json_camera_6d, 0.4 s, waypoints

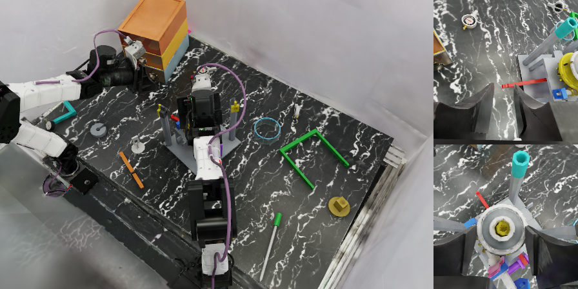R -57 -98 1148, -15 -46 87, 99 -13 10, 72. L -211 -202 1218, 81 -17 57, 56 52 -64, 30. Camera 1105, 1 -53 -85
{"right": {"position": [-0.057, -0.098, 1.148], "rotation": [-0.071, -0.875, -0.478, 0.986, -0.135, 0.101], "gripper": 0.072}, "left": {"position": [-0.211, -0.202, 1.218], "rotation": [0.186, -0.835, -0.518, 0.561, 0.523, -0.642], "gripper": 0.030}}

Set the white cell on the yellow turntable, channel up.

{"right": {"position": [-0.056, -0.095, 1.155], "rotation": [-0.072, -0.876, -0.476, 0.987, -0.130, 0.090], "gripper": 0.030}, "left": {"position": [-0.211, -0.202, 1.218], "rotation": [0.186, -0.835, -0.518, 0.561, 0.523, -0.641], "gripper": 0.030}}
